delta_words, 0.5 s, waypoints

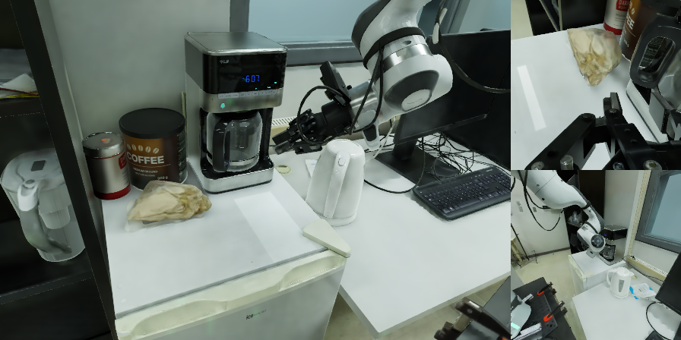R 75 337 636, -83 55 7, 1 -12 99, 34. Camera 657, 4 54 84, 100 -7 0

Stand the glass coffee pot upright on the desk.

R left 102 down 48 away 29 tipnear 5 cw 12 tipleft 4 close 1
